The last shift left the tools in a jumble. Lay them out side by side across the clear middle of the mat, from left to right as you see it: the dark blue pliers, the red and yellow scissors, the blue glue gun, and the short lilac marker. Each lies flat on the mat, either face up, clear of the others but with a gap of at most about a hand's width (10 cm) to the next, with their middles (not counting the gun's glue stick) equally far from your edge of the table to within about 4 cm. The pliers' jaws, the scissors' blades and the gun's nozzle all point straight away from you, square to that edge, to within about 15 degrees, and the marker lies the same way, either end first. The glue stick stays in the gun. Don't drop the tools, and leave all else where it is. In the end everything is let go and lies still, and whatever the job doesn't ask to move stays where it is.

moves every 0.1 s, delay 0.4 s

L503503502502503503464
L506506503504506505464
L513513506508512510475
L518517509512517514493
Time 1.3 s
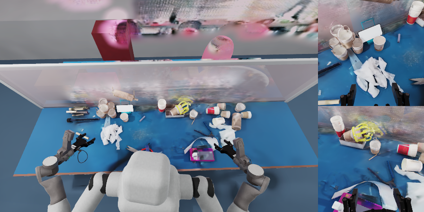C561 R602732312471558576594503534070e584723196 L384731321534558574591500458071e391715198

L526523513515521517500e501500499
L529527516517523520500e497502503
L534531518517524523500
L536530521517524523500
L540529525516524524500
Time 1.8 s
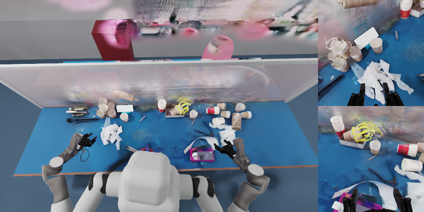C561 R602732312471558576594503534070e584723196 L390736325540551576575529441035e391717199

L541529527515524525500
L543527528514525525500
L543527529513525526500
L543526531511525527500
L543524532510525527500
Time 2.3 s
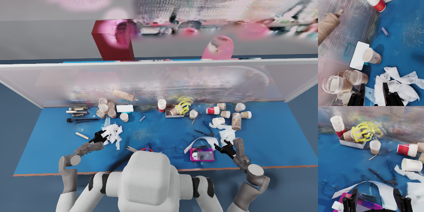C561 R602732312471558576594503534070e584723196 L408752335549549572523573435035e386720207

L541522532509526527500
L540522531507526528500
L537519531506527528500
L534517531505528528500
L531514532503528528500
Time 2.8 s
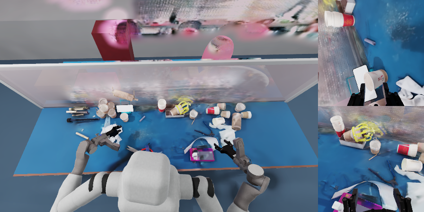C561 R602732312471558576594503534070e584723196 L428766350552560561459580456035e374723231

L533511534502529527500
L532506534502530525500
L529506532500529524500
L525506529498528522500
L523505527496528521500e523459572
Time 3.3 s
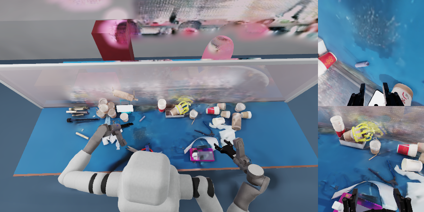C561 R602732312471558576594503534070e584723196 L444777362542581541412548494035e375725266

L518505523495526519500e514426572
L508505523495526522500e522410570
L501505521495524521500e535417560
L498502521496522519500e545428549
L493499519497515515500e539450532
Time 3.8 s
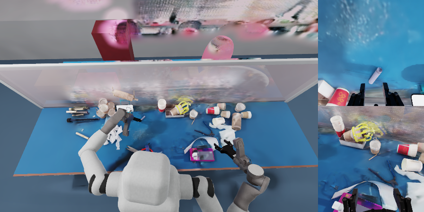C561 R602732312471558576594503534070e584723196 L458782373527594520409517538035e392720298

L493497514499508510500
L497500506499503504500
hold
hold
hold
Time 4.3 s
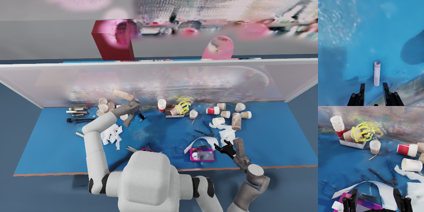C561 R602732312471558576594503534070e584723196 L461784379508599509423501564035e405694317

hold
L496509497
L493519494
L492524492
L494523494e502498501
L497514497e504494502
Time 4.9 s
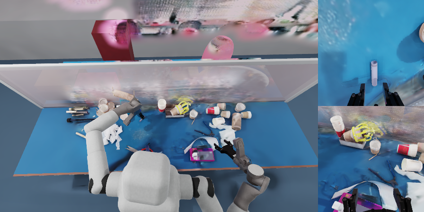C561 R602732312471558576594503534070e584723196 L461784380507599508423500564035e408693318

L497504500
hold
hold
hold
hold
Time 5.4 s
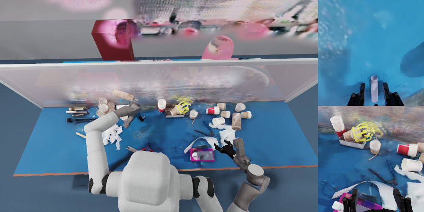C561 R602732312471558576594503534070e584723196 L458793378507599508423500564035e407694318

L500502500
L500503500
L500504499
L500505499e505491503
L499505499e507488504
L496503501
L498503501
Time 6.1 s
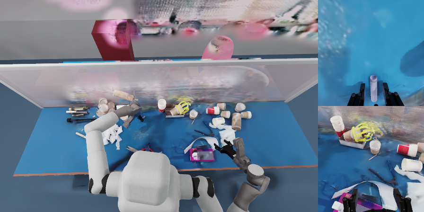C561 R602732312471558576594503534070e584723196 L458793378507599508423500564035e408693318

L500503500
L500504499
L499505499e506493503
L500505500e507491503
L498503501
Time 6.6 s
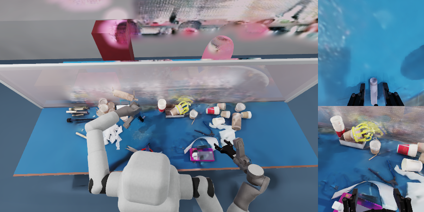C561 R602732312471558576594503534070e584723196 L458795378507599508423500564035e410690319

L500500500
L500500500
hold
hold
hold
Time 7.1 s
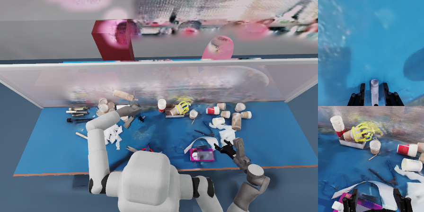C561 R602732312471558576594503534070e584723196 L459796378507599508423501564034e412689320

L500500500500500500466
L500500500500500500466
L500500500500500500479
L500500500500500500489
L500492500500500500489
L500484500500500500489
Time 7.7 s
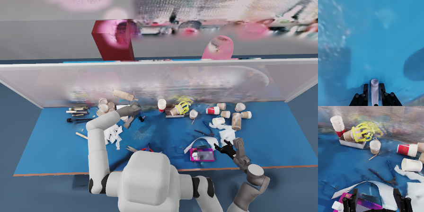C561 R602732312471558576594503534070e584723196 L459796378507599508423500564012e412689320

L500472501e497476499
L500465501e497471498
L498476503
L499491502
L498501499
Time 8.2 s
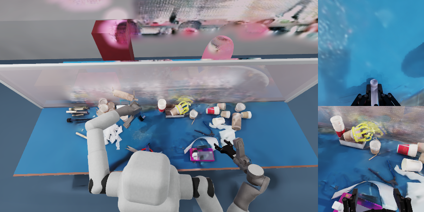C561 R602732312471558576594503534070e584723196 L459791377508599507423501564012e411686320

hold
hold
L506500496500498499490
L513500493500497498490
L528500486500494497490
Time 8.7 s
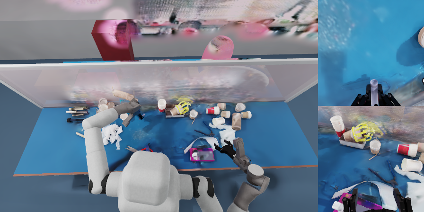C561 R602732312471558576594503534070e584723196 L459784378507599508423500564012e411680319

L538500481500491496490e506497502
L551500473499490494490e509498503
L555499472499489495490
L560499469499488494490
L561499468499488494490
L560500467498489494490e515516505
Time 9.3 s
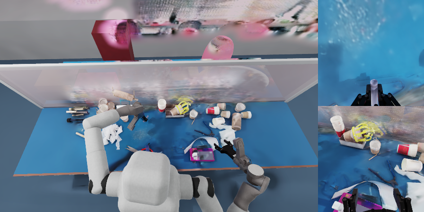C561 R602732312471558576594503534070e584723196 L473784371512599509415505552012e412680320

L561500468498489494490e517522505
L563500467497488492490
L563499466497488492490
L560500467497488493490
L561500466496488494490e530529501
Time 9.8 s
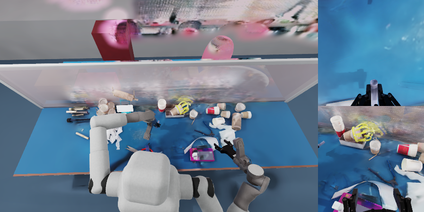C561 R602732312471558576594503534070e584723196 L502784356520597511406515530012e421684322

L557502468496489494490e530534498
L555505470496489493490
L541513478497492495490
L530519482498495497490
L515523491499497499490e512526493
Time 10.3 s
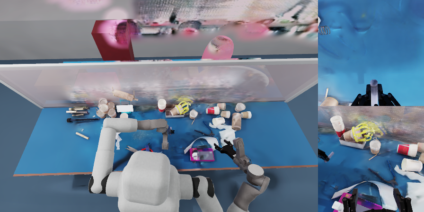C561 R602732312471558576594503534070e584723196 L531784340529595512404528507012e433695322

L506523495e505526493
L501517497
L502509498
L502504499500499499514
L501502499500499499513
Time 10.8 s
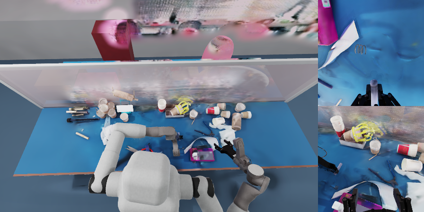C561 R602732312471558576594503534070e584723196 L543792333532594512405532499012e442705320

L500501499500500500511
hold
Le499505498
Le499505498
hold
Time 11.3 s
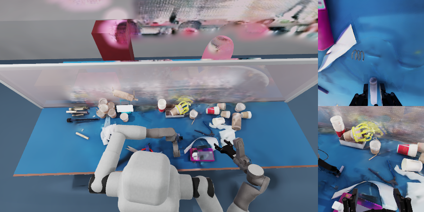C561 R602732312471558576594503534070e584723196 L544794332533594512406533497024e443709319

hold
hold
L499495501
L499490500
L497482498
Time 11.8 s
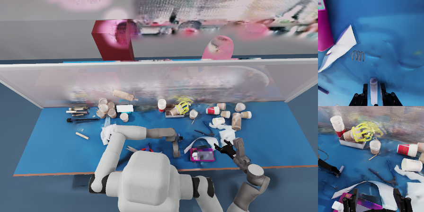C561 R602732312471558576594503534070e584723196 L544795332532594512406533498024e442710319

L493477497500499501500
L481476495500498503532
L471477491501498505532e478490504
L458484487502497507522e471489503
L451490484502496507505
L445495482502496508500
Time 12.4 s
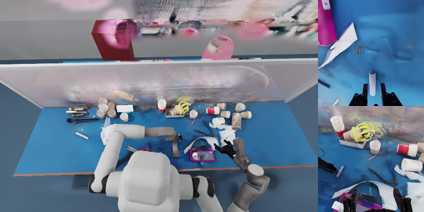C561 R602732312471558576594503534070e584723196 L539787331530595512405530496035e438706320

L443496481502495509500
L443496481502496508500e471474500
L444496482502496508500e472470499
L442496484503496509500
L442497482503496509500
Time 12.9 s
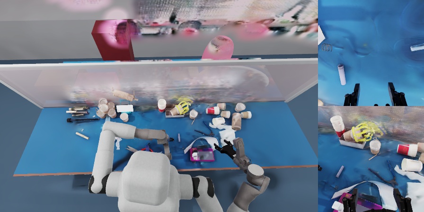C561 R602732312471558576594503534070e584723196 L514782325515597517402517488056e424700321

L449498483503496507500
L456498485502497506500e482475494
L469498489501498504500e492473497
L479497495502499503500
L490499498
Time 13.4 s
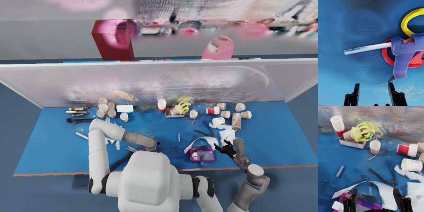C561 R602732312471558576594503534070e584723196 L486781317499597522402504480056e411690320

L497500499
hold
hold
hold
hold
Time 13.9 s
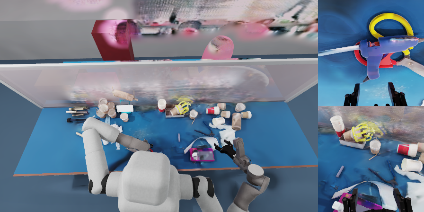C561 R602732312471558576594503534070e584723196 L476781314494597524403500477056e407683318

hold
L499508501500499500500
L499517502500497500500
L499527500
L500531499e516504506
L499525498e516497506
L498514501
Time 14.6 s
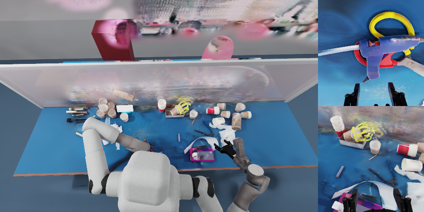C561 R602732312471558576594503534070e584723196 L476783315494597524403500476056e408684319

L499506501500499500460
L500503500500499500460
L500501499500500500460
L501501499500500500468
L501501499500500500468
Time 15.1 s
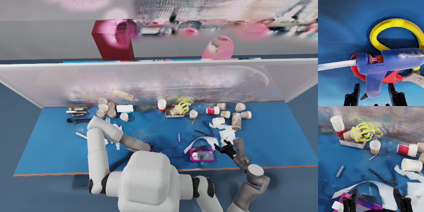C561 R602732312471558576594503534070e584723196 L476793315494597524403500475045e412686320

L501501499500500500468
L500493500
L500485500
L501472500e499473498
L502465501e498466497
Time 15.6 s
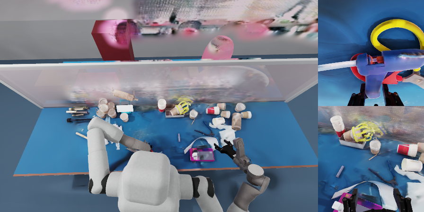C561 R602732312471558576594503534070e584723196 L476793315494597524403500474034e412685320

L503475504
L501490503
hold
hold
hold
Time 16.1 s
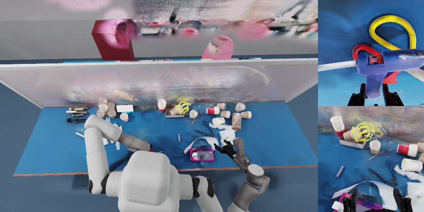C561 R602732312471558576594503534070e584723196 L476782315494597524403500474034e412678319

L504499501499505500490
L508500502498509501490
L517500507497516501490
L525500509496523501490e518486503
L531500513497530500490e522485503
L533500514497535500490
L534501514497536500490
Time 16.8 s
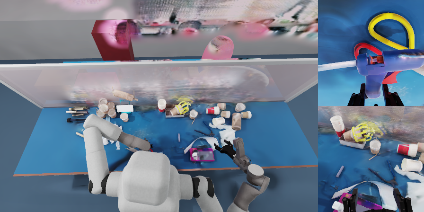C561 R602732312471558576594503534070e584723196 L479782315495598521401498488034e414675320

L536501514497536500490
L537500513498536499490
L537500513499536498490e515516505
L536501512500536497490e511524505
L538502509499535496490
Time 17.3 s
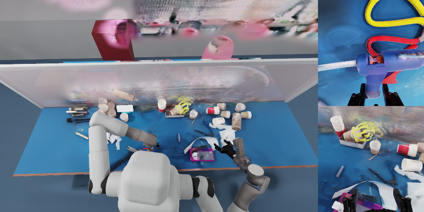C561 R602732312471558576594503534070e584723196 L495783319506599512413499549034e423672321

L537501508499535496490
L537501510500534495490e518523503
L534505508501531495490e519520501
L532508506501529495490
L524515503501522497490
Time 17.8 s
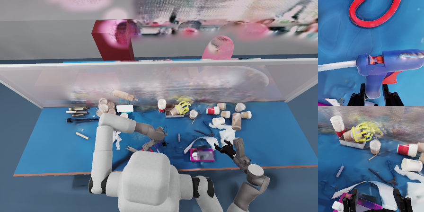C561 R602732312471558576594503534070e584723196 L513783324516599504463502593034e432679322

L515520505502515498490
L507523503501508499490
L502523501e502524500
L501516499e496524500
L502509496
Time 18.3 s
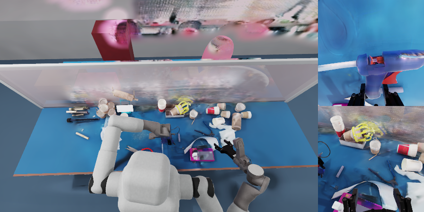C561 R602732312471558576594503534070e584723196 L527788327525597498508501600034e442685322

L502503499499500499520
L501501500500500500520
L500501500500500500517e496507500
Le496507500
L501501498
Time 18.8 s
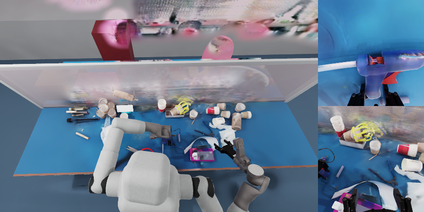C561 R602732312471558576594503534070e584723196 L528795327525597497510500599035e443691322

hold
hold
hold
hold
L500495500
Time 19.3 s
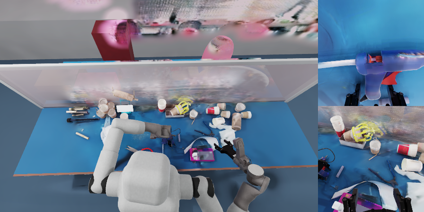C561 R602732312471558576594503534070e584723196 L527795327524597497510500599052e443692322

L500490500
L497481500499497500500
L495475499498494500500
L489473499497488499496
L484475497495482499500
L475484494492474500500
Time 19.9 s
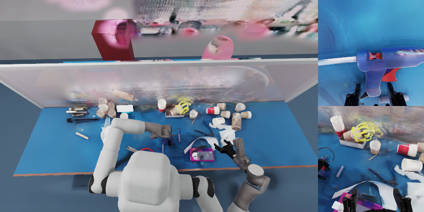C561 R602732312471558576594503534070e584723196 L527792327524597496509502600052e440692322

L472490491490470500500
L469496488490468500500e461502494
L468497489490467501500e464487494
L462499493491466503500
L462500493491465503500
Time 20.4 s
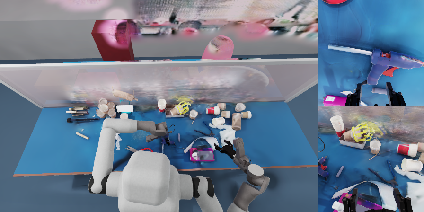C561 R602732312471558576594503534070e584723196 L517782325525597495471512595048e426694322

L462501490491466503500
L463502489491466503500e459508481
L463503488491465503500e459513478
L465503485490465502500
L465503485490465502500
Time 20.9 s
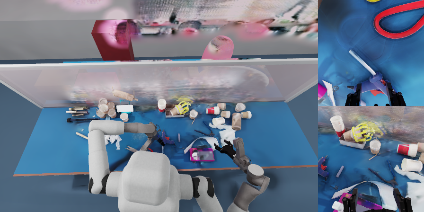C561 R602732312471558576594503534070e584723196 L501781321525596494421525556048e407694318

L465503487490465502500
L464504487490465503500
L464504487491465503500
L464503487491465503500
L464503486490465503500
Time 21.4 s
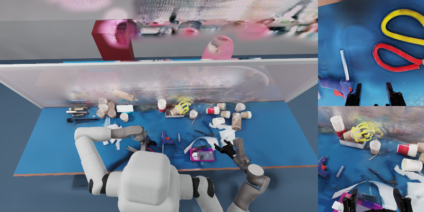C561 R602732312471558576594503534070e584723196 L483783316525597494403524493048e389697307

L464503488490465503500
L465503489490465503500
L469502491491468503500
L472501492493473503500
L480500494495481502500
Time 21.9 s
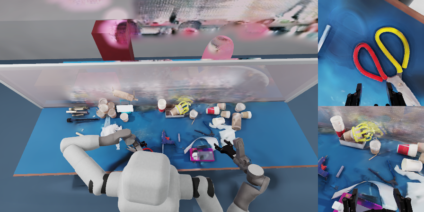C561 R602732312471558576594503534070e584723196 L465784311523597493426512433048e375697293

L487500496496487501500
L494500498498494500500
L498500499
hold
hold
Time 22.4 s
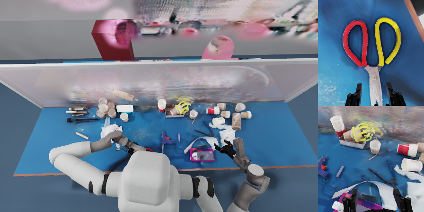C561 R602732312471558576594503534070e584723196 L453785308522597491460500408048e368696282

hold
L501507500
L501515500
L501523499
L500526498
L500520498
L499512498
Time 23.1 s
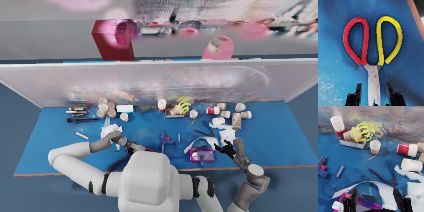C561 R602732312471558576594503534070e584723196 L453788308523597491462500408048e367697281

L500505500500500500460
L499502500500500500460
L500501500500500500465
L500501500500500501477
L500501500500500501477
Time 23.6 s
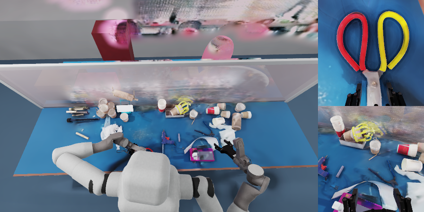C561 R602732312471558576594503534070e584723196 L453795308523597491462500407036e369700283

L499501500500500500477
L499493500
L499485500
L501472501
L501464502
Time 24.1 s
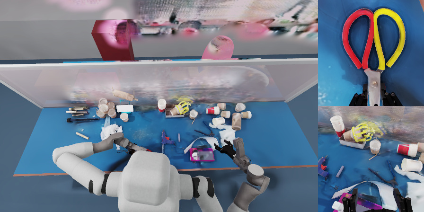C561 R602732312471558576594503534070e584723196 L453795308523597491462500408025e369699283

L502476503
L501491503e499502496
L500498500e500504497
hold
hold
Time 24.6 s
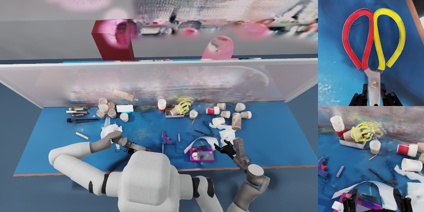C561 R602732312471558576594503534070e584723196 L453785308522597491462500407025e367697281

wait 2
L505500504500504501490
L509500509501509501490
L518499521502518501490
L523500528502524502490
L531500538502531502490
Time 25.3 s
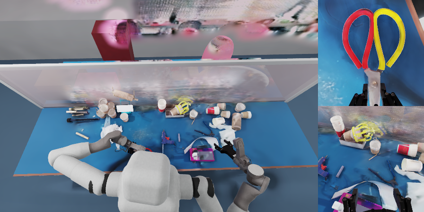C561 R602732312471558576594503534070e584723196 L453784308522597490461499408025e369697283

L536500542502535501490
L538499546501536500490
L537499545500536501490e560488549
L534503542500533500490e561487541
L531505540500530500490
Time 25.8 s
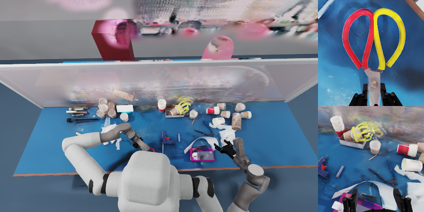C561 R602732312471558576594503534070e584723196 L466784321514598483423500436025e383698301

L522514529499521500490
L518519521499515500490
L508524510499507500490e527500508
L504523504e518496506
L497515502
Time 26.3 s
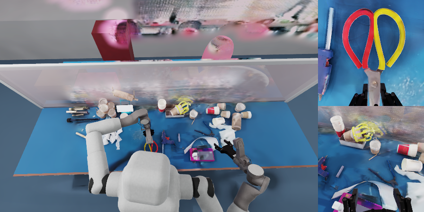C561 R602732312471558576594503534070e584723196 L483786339504597477401501487025e409696318

L499508501
L501504501500501500520e508490503
L501503500500501500520e509486504
L498500502501501501518
L499500501
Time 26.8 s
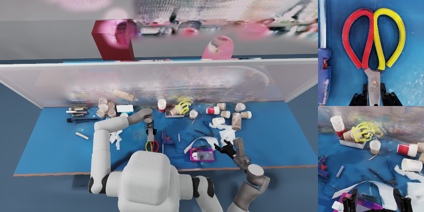C561 R602732312471558576594503534070e584723196 L485795341502597476400500493025e418696321

hold
hold
hold
hold
hold
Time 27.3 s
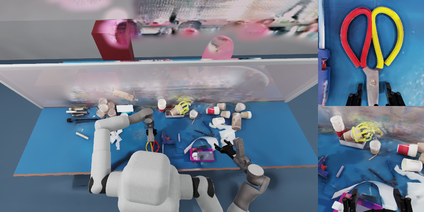C561 R602732312471558576594503534070e583724196 L485795341502597476400500494044e420693322

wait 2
R499506502503500497460 L500495501
R499513504506500493460 L500490501
R494526510509500487470e475504487 L495480501
R491536516511500482489e468506486 L491474502e492473499
R484548522509500478500 L478472505502500500500e483467496
R481552529508500476500 L465473507504500501500
R475550536501498476500 L451478508505500501500
R475549539494499477500 L444482508505500501500
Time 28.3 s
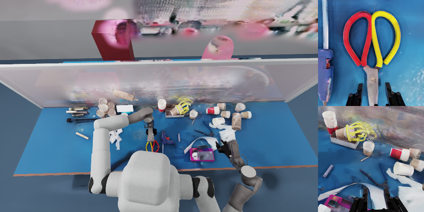C561 R602741316484554583592479532029e578726194 L484789341503597475400501494044e417689321

R475542543487497477500 L440485508505500501500
R477540543480495478500 L440485508505500501500
R484532541475493480500 L440486507505499500500
R488527537472493482500 L439486507505499500500
R497516531471493485500 L439486507505499500500
